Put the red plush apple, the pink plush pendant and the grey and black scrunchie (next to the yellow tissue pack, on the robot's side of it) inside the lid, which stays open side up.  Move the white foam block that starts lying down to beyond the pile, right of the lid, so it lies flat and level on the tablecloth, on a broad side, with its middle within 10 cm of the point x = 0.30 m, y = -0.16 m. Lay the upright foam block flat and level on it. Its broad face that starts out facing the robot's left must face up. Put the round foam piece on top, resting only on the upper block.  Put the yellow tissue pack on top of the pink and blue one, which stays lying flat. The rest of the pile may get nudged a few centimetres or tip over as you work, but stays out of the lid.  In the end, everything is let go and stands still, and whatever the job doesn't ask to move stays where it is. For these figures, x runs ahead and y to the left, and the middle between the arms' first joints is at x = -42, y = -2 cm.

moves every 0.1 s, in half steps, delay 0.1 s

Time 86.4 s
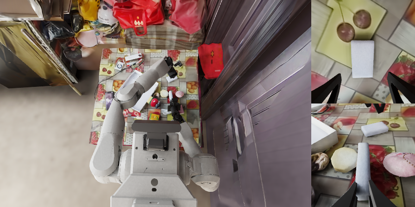C571 R533841375487542590599504512015e578813224 L536838428524597505545493411071e458760342

R503442495
R501454494
R499476496
R500490498
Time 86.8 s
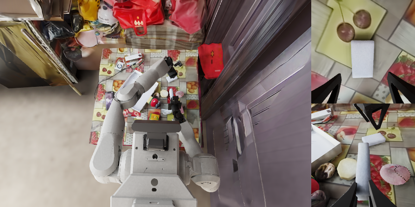C571 R533831374487542590599504512015e579812223 L536838428524597505545493411071e457760342

hold
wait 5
L482492488502506498500
L466486476502514498500
L445484471502518498500
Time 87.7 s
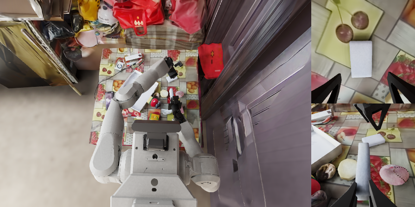C571 R534831374488542590599504512016e579812223 L536835424527596505540494408071e451760342

L433488479504516501500
L435484479504516499506
L446478474505518497506
R504496509496500507500 L453476471505520497505e417470504
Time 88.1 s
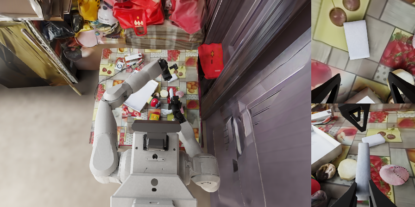C571 R534831374488542590599504512016e579812224 L524833419527596504529496404076e434758342

R510494521492500517500 L451478471504520499500e423466503
R517484535490500528500 L450472476504518499500
R517478545486498534500 L447470480505516497500
R514478548486498536500 L448476476505518497500
